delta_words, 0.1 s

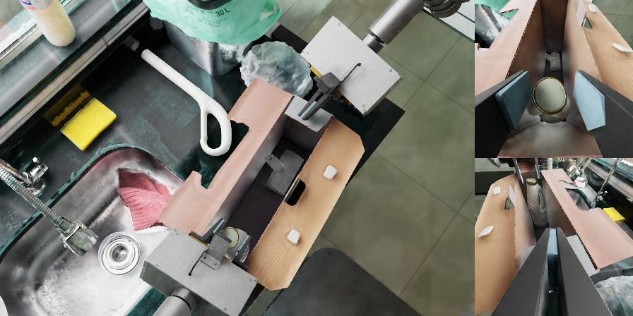R 125 709 333, -62 57 -53, -66 -1 75, 0. L -11 739 116, 41 61 67, 85 0 -53, 47. Camera 940, 0 94 33, 100 0 0

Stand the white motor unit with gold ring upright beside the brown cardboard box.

R left 1 down 2 near 2 tipaway 0 L down 2 near 1 tipaway 0 open 1
